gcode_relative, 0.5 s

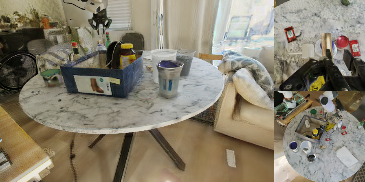R 733 134 203, 29 48 -82, 85 -52 0, 30. Camera 92 -646 280, 69 56 -46, 61 -79 -5

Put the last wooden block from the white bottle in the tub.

G91 G1 X0.3 Y0.2 Z-0.5 A0.0 B0.0 C0.0 S29.4
